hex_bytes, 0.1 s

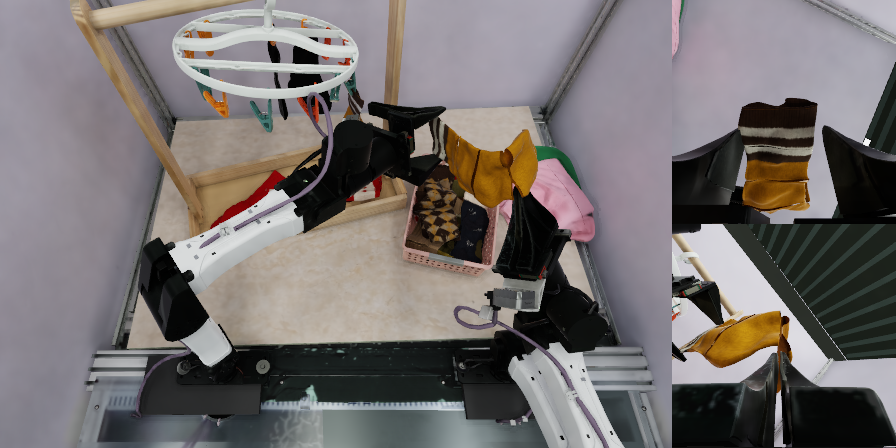R 245 509 319, -53 -74 41, 63 -67 -39, 4. L 146 544 470, 74 12 67, -15 -93 34, 83. Camera 955, -4 88 48, 100 4 0

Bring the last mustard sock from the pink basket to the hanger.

7FF7F58058087F7804FFF8008008007FF80A8050A2
